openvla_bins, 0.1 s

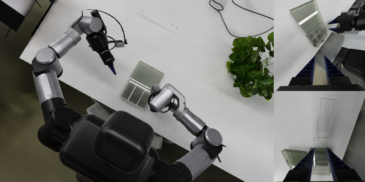R 102 64 1437, 1 15 99, -45 88 -13, 44. L -115 -99 1359, 41 71 58, 32 48 -81, 33. Camera 1491, -1 -17 -99

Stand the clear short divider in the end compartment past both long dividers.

126 124 123 139 129 120 96 135 130 127 129 128 131 78
